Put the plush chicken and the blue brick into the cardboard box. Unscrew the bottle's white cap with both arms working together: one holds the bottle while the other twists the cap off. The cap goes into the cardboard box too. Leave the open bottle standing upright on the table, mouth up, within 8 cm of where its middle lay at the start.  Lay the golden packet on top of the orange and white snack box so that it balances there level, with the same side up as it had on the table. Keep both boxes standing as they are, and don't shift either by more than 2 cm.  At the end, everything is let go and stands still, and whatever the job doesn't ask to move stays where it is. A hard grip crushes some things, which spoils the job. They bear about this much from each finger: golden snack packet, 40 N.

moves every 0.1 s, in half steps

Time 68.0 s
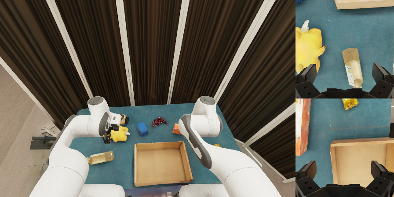C548 R562700355499600498500498400085e562613238 L437701355500600497500497400085e437612239

R524518501500494500482 L484518518
R548534503500490500482 L470536535
R569548504500486500485 L459550549
R583562505500482500495 L447564558
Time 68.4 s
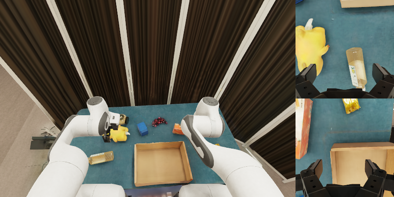C548 R567703355499600498504498400067e563612239 L434704359501600499501499400085e436611243

R589568505500480500500 L443570562499502501500
R583568505500480500500 L442568563
R583568505500480500500 L442566566
R583568505500480500500 L440566568
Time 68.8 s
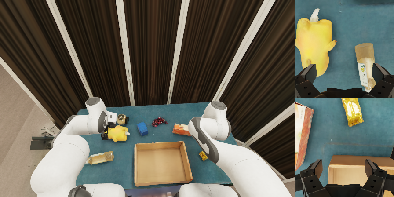C548 R579711356499600499512499401067e564610244 L428713367501600499501499400085e436607256

R582566503501480499500 L442564566
R582568503500480497500 L442566566499502501500
R583568502499480499500 L440566568
R581566502499480499500 L440564565
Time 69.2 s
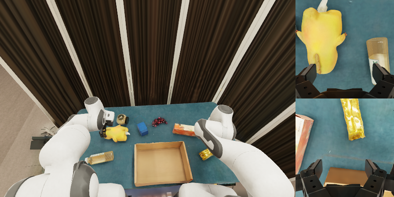C548 R590719357499600499520500402067e565608251 L421721375501600500502500400085e434605269

R585568503500480500500 L440566565
R586568505499480499500 L440568568
R585566503499480499500 L445568566499502501500
R586566505499480499500 L445570569
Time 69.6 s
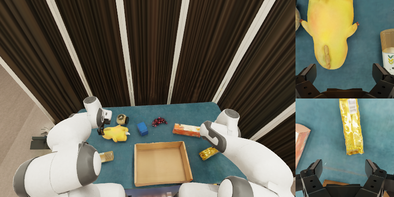C548 R600726357499600500527500404067e567607258 L414728382500600500502500400085e433605282

R589564507499478499500 L446570568
R586560507497480497500 L449566565
R566546507497484497500 L460552551
R557542509497486497500 L473536535
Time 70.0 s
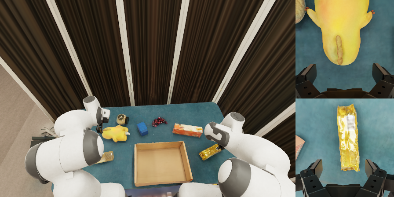C548 R612734357499600500535500406067e570605268 L407737391499600499502499400085e431608295

R548536509499488499500 L484520521
R544534507500488500500 L493510513
R538532507500490500500 L494506508
R534528506500492500500 L494506506
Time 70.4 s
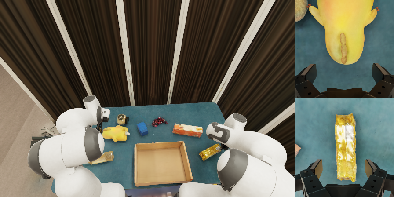C548 R617738358500600500539500408067e572605274 L406738392499600499502499400085e431609298

R527524507500494500500 L496506504
R524522507500494500500 L494508503
R523520506500494500500 L497506503
R523522506501494501500 L499504501
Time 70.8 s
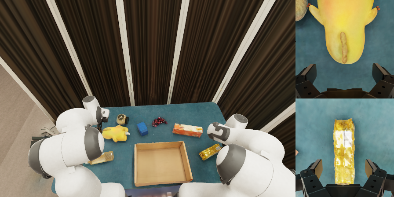C548 R620740358501600500541500409067e572606278 L406739392500600499501499400085e431609299

R520520506501494501500 L500502503
R516516504
R510514504
R506510506
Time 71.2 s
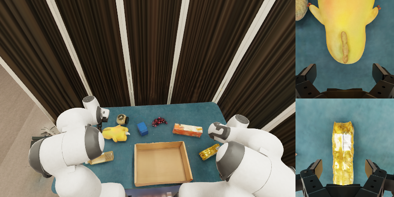C548 R622741358500600500542500409067e573606280 L406739393500600499501499400085e431609299

R504508504
R504508504
R504508504
R503506503
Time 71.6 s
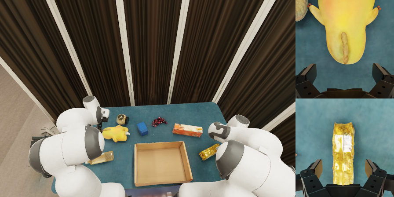C548 R622742358500600500543500410067e573606281 L406739393500600499501499400085e431609299

R500504503
hold
hold
hold
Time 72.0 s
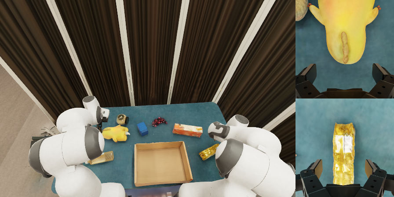C548 R622742359500600500543500410067e573606282 L406739393500600499501499400085e431609300

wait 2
R484524493 L501528496501498501500
R469548486500504500500 L503556494
R459564481 L504572493
R460580480 L504586490
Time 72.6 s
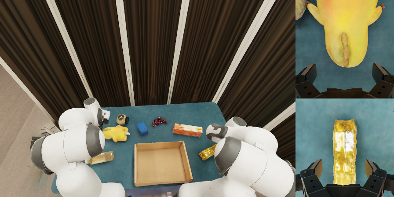C548 R619747358500600501542501409067e573606285 L406745393500600500501500400085e431611303

R469582483 L501584493500498500500
R479578487 L501574496
R486558491 L500552497
R492550494 L499542499
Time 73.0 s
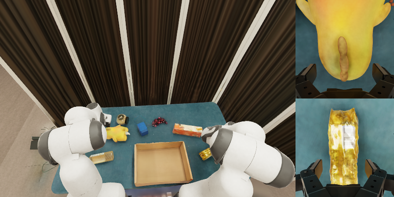C548 R617757356500600500541500409067e573608294 L406755392500600500503500400085e430614310

R492542497 L499534499
R493536499 L499532499
R493534499 L499530499
R494530500 L500528500
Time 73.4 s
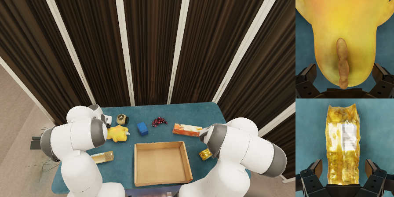C548 R616762356500600501541500409067e573610300 L406759392500600500503500400085e430615313

R496528499 L500524500
R497526500 L500522500
R500524500 L499522501
R501520501 L499520501
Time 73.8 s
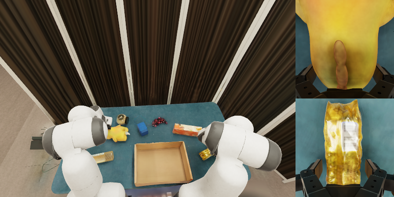C548 R616765356500600500541500409067e572611304 L406762392500600500503500400085e429616315

R501516501 L499514501
R501510501 L499510501
R499506501 L499504501
R499504501 L499502504
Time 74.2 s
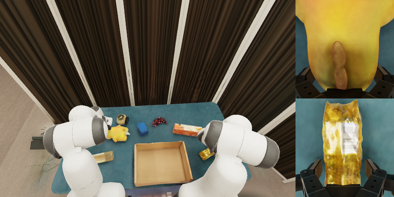C548 R616766356501600500542500409067e573612306 L406763392500600500503500400085e429617316

R499504501 L499502504
R499504501 L499502504
hold
hold
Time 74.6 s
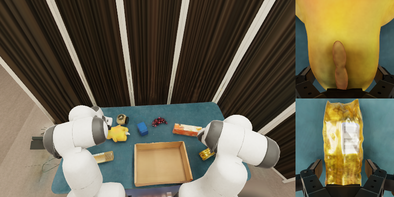C548 R616767356500600500542500409067e573612306 L406763392500600500502500400085e429617316

hold
hold
hold
hold
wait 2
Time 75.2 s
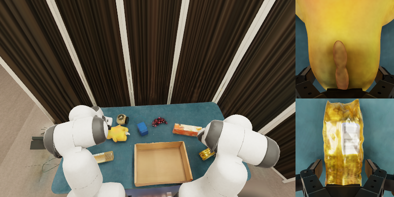C548 R616767356500600500542500409067e573612306 L406763392500600500502500400085e429617316

R499498499500500500479 L501500499500500500460
R499498499500500500479 L501500499500500500460
R499498499500500500482 L501500499500500500460
R499498499500500500492 L500500497499500499460
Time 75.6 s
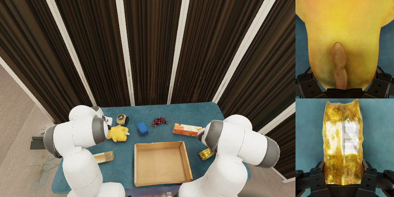C548 R616767356500600500542500409047e573612306 L406763392500600500502500400072e429617316

L500500497499500499460
L500500497499500499460
L500500497500500500460
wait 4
R499450499 L500452497
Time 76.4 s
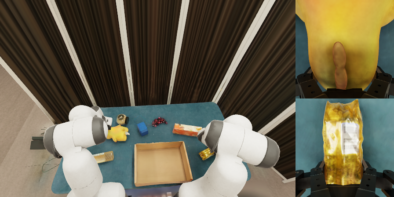C548 R616767356500600500542500409047e573612305 L406763392500600500502500400072e429617315

R499402499 L500402497
R494404500 L501404496
R484420501503506506500 L500416494
R480452497503506506500 L499444490
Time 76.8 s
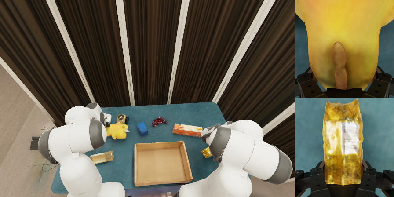C548 R618756357502600500543499410047e573609295 L406754394501600502502502400072e430614310

R480478491500506506500 L499472484
R483492491497504503500 L500486483494498503490
R487494493 L500490486
R490492496 L501490493
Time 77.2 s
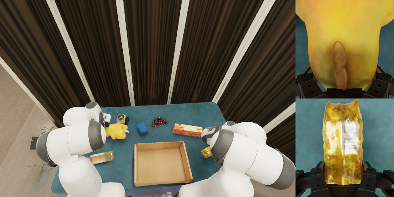C548 R616755356501600499542499409047e573608292 L406752392500600500502500400072e430613308

R494492500 L504490499
R497492500 L504494501
R500496500 L503498500
L500500500
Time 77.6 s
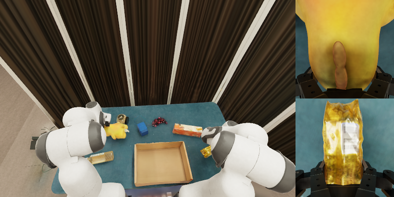C548 R616754356500600499542499409047e573607291 L406751392500600500502500400072e430612307

hold
hold
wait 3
R501454501 L511456494
R501406501 L523410486
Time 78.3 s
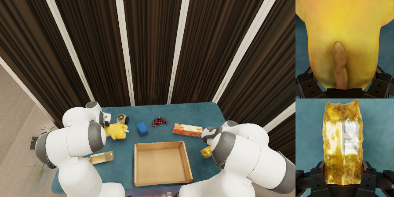C548 R615753355500600498542498409047e573607288 L407750391500600499502499400072e431611305

R486394520503508500500 L533386479
R473396538507516501500 L541378473
R462414547507520501500 L544388468
R467446538503516500500 L535424470
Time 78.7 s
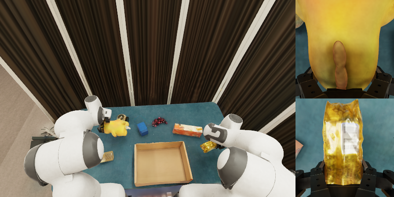C548 R612739360500600501537501407047e572606276 L411733389500600499502499400072e432607292

R459472547499520499500 L547450462
R452490559499524499500 L561468456
R442498572499528499500 L575474448
R450502563497522500500 L565478458
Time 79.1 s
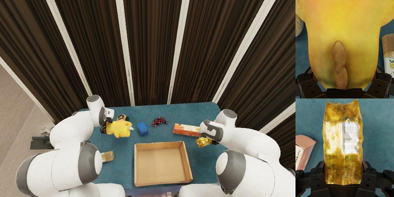C548 R604736366500600502527502404047e571605275 L419728383500600499502499400072e434605282

R450506569497524500500 L568484455
R449508573496528501500 L569488451
R443508582496530501500 L578494445503502500490
R453508569496524501500 L565496455
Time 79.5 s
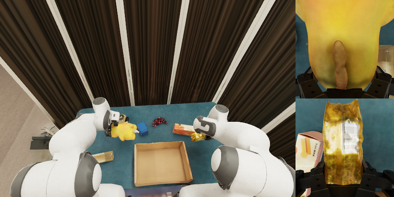C548 R596736375500600502515502401047e569605281 L429726377500600499502499400072e435605275

R449510573497524500500 L567494454
R447512575497528500500 L569494454
R439512583496532501500 L579494449
R450512572496524501500 L567494459
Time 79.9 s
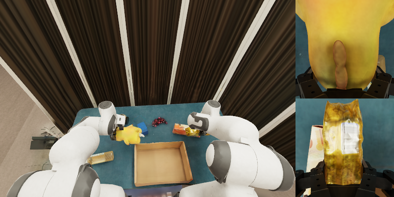C548 R590736382501600502504502400047e568606286 L437726371499600499501499400071e436605268

R447514575496524501500 L572494456
R446516576497528503500 L575494454
R439516583497532503500 L584494448
R447516569497526503500 L569494456
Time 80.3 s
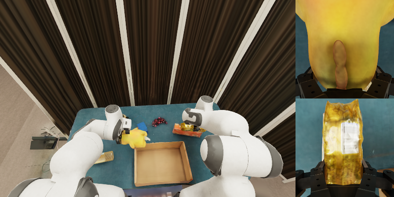C548 R581736392501600501490502401047e565607294 L448727364498600499500499400071e436606261

R462534555496516501500 L571494455
R476552538496510501500 L575494454
R484566530497508503500 L584494448
R489558525499506501500 L571494458
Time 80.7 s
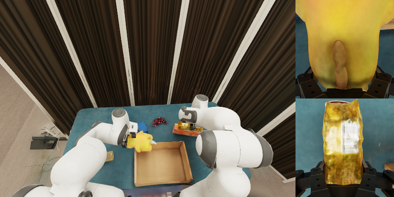C548 R578740395501600499485499401047e563609300 L459726357499600499501499400071e436607256

R491544525 L572494456
R491528525 L574494455
R491516525 L582496449
R491512525 L568496458
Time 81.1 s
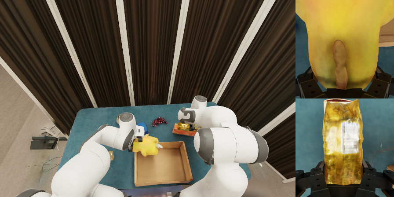C548 R578743395501600499484499401047e563610303 L468726351498600500501500400071e435608251

R490512524 L571496455
R491514520 L572496454501500496490
R496512513 L582496447
R500508506 L569494456
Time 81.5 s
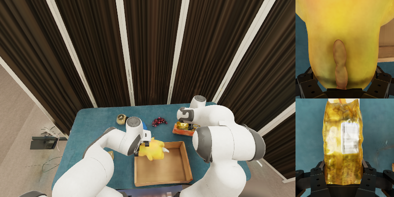C548 R576745398501600500483500401047e562611305 L478726344499600500500500400071e434609248

R503504503 L565496449
R503498500 L562498441
R504498499 L565500430
R503498497 L551498441
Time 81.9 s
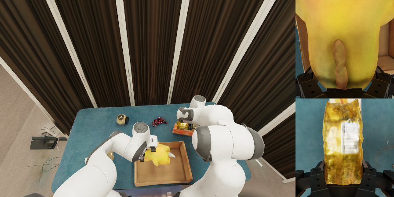C548 R576745399501600500483500401047e562611306 L487727336499600500500500400071e433610246

R503498497 L538524453
L527552468
L524578473
L516596484501506496490
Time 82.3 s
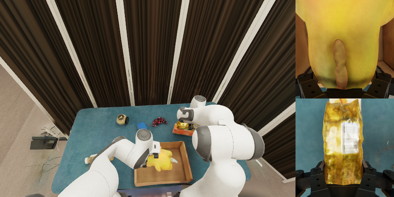C548 R577745398501600500483500401047e562611306 L489733330498600501499501400071e432610246

L511606492500512497490
L508596497499514496490
L503590500497524494490
L497580503497532494490
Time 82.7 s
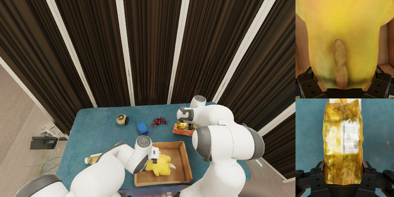C548 R577745398501600500483500401047e562611306 L488745328498600501493500400071e438607256

L496570504499536496490
L499550507499528496490
L503542508499518496490
L507538513501510496490
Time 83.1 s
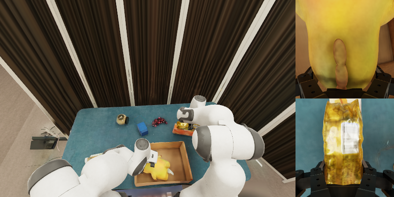C548 R577745398501600500483500401047e562611306 L486753327498600499482499402071e441605265

L508534514501508496490
L507534513501506496490
L506532514
L506530514
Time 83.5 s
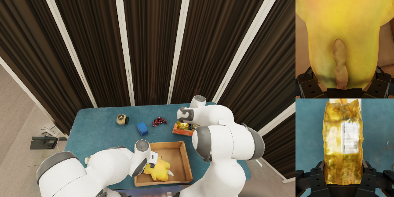C548 R577745398501600500483500401047e562611306 L487756327499600499480499402071e444605270

L504528516
L506528514
L506524514
L508520514
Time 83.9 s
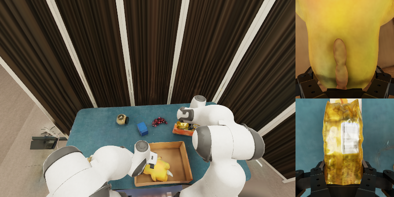C548 R577745399501600500483500401047e562611306 L486759327499600499480499402071e446605274

L508516514
L510512513
L511508514
L511506514
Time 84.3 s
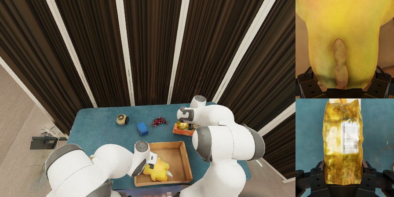C548 R577745398501600500483500401047e562611305 L486760328499600499480499402071e446605276

L511506514
L511506511
L508506509
L506504506
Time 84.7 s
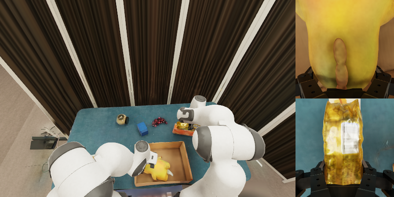C548 R577745398501600500483500401047e562611305 L487760329500600500480500402071e447606278

hold
hold
hold
hold
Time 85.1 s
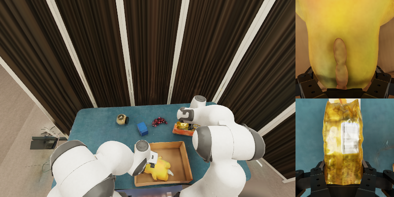C548 R577745398501600500483500401047e562611305 L488761329500600500479500402071e448606279

hold
hold
hold
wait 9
L497498497
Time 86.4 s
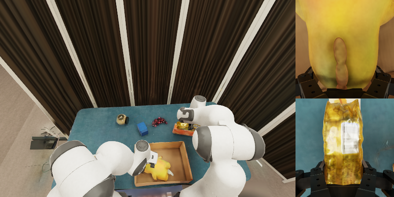C548 R577745398501600500483500401047e562611305 L488761330500600500479500402071e448606279

L497500497
hold
hold
hold
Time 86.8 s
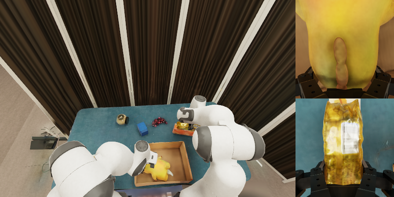C548 R577745398501600500483500401047e562611305 L487761329500600500479500402071e448606278

hold
hold
R500500500500500500521 L501500499500500500515
R500500500500500500521 L501500499500500500515
R500500500500500500519 L501500499500500500515
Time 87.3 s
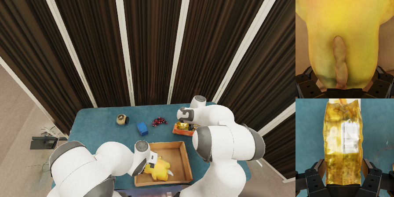C548 R577744398501600500483500401063e562611305 L487761329500600500479500402080e448606278

R500502500500500500510 L501500499500500500509
hold
hold
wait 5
R497456500500510500500 L501452499
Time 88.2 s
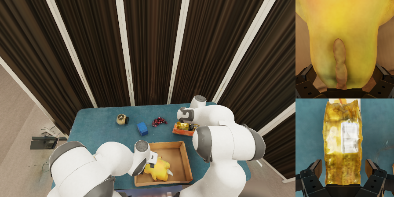C548 R577744398501600500483500401068e562611304 L487760329500600500479500402085e447606276

R496408501500518500500 L501404499
R469408503500526500517 L501376501
R441420505501532501517 L503362506504500499500
R415450503501534501515 L499366504504498496500
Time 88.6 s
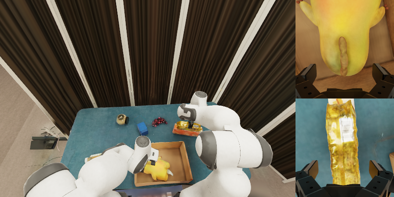C548 R573734399500600501474501404082e563609299 L488747329499600499480499402085e439606260

R421476500497528500505 L496400501
R415496500497526500500 L477422508501496496500
R414504501497528500500 L462440518500492494500
R405506504499530499500 L450446527499490493500
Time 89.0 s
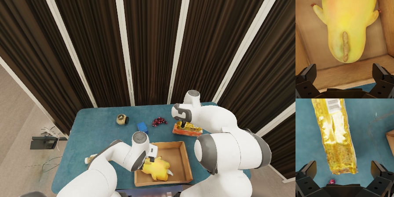C548 R561732399500600501463501407085e561608297 L486735331502600501483501402085e431610245

R422506504499524499500 L452460525497492494500
R418508505499524499500 L436476535499492496500
R417512507499526499500 L422490544500492497500
R409514511499530499500 L408502552500492497500
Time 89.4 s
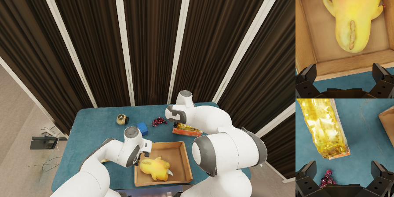C548 R549733398499600500453500412085e559608297 L479731335506600501487501401085e429612241

R422512512499526499500 L419504544499494499500
R416512518499526499500 L416506546500492497500e527494510
R414512521499528499500 L416506549500492497500e530490518
R404512522499530499500 L409508556500492497500
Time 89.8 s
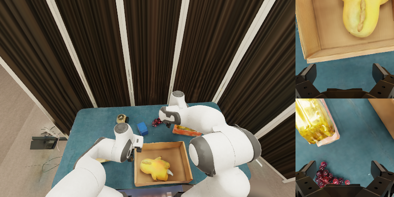C548 R538734399500600500444500417085e556609299 L469731341509600500492501400085e431612241

R418512520500526500500 L422510549501494499500
R414514521500526500500 L418512548501492499500
R411514521500528500500 L412514545500492497500
R401514522500530500500 L402514546500490497500
